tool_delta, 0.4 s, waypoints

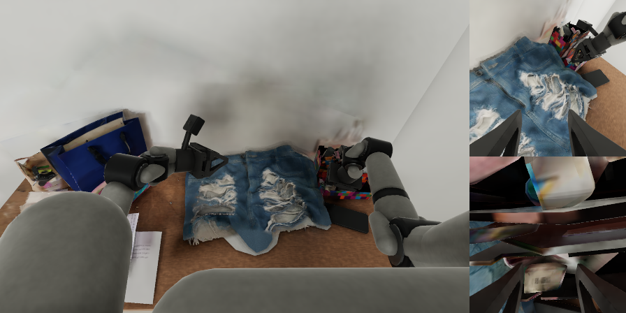R 341 644 497, -9 95 30, 96 16 -22, 46. L -41 447 437, 78 41 46, 60 -31 -74, 41. Base. Camera 687, 0 71 70, 100 0 0

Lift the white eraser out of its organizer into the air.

R502510499499500500501 L500500500500500500501 B500500500
